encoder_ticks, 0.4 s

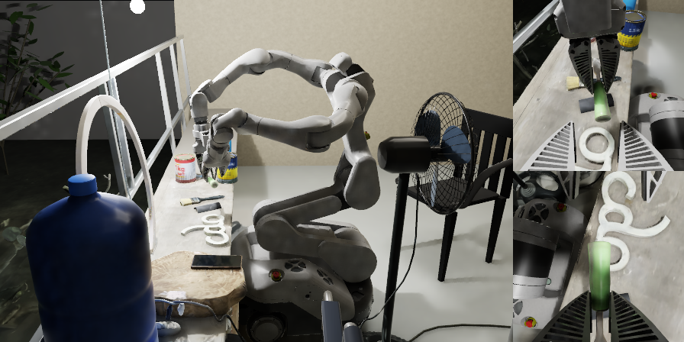R joints 41 -7 -141 -64 68 -14 61, 549 -28 164, -11 19 -98, 97 21 -7, 24. L joints 7 63 63 -103 -38 35 -61, 536 89 226, 9 -65 -75, -99 -14 -1, 58. Camera 558 1842 877, -11 -93 -34, -99 11 0
2517,1966,440,1315,2816,1888,2737,24,2125,2767,2769,881,1620,2449,1356,58

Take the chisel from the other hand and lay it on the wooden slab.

2562,1971,451,1237,2853,1815,2660,13,2125,2767,2769,881,1620,2449,1356,60
